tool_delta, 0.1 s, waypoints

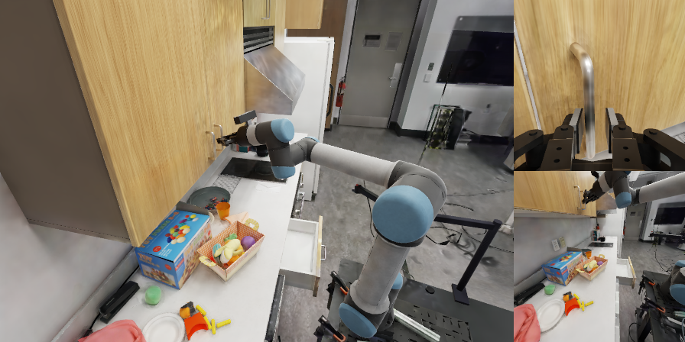R -130 394 939, -76 35 55, 59 0 81, 20. Camera 1168, 0 49 87, 100 0 0

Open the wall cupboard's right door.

R492515481501500500501
